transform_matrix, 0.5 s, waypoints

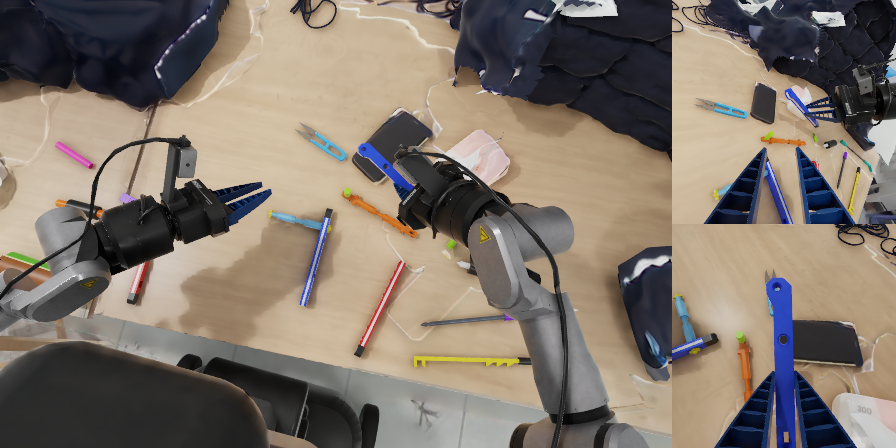R 468 -169 108, 38 53 -75, 89 -45 13, 18. L 371 54 176, 65 -68 -32, -40 -68 61, 28. Camera 189 -120 911, 21 6 -98, 26 -97 0
right matrix: 0.266 0.885 0.382 0.468 0.718 -0.446 0.534 -0.169 0.643 0.132 -0.754 0.108; gripper: 0.018
left matrix: 0.640 -0.404 0.653 0.371 0.270 -0.678 -0.684 0.054 0.719 0.614 -0.325 0.176; gripper: 0.028

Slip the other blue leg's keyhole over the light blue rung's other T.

right matrix: 0.329 0.785 0.524 0.392 0.211 -0.602 0.770 0.002 0.921 -0.143 -0.363 0.143; gripper: 0.000
left matrix: 0.640 -0.404 0.653 0.371 0.271 -0.677 -0.684 0.054 0.719 0.615 -0.324 0.176; gripper: 0.029
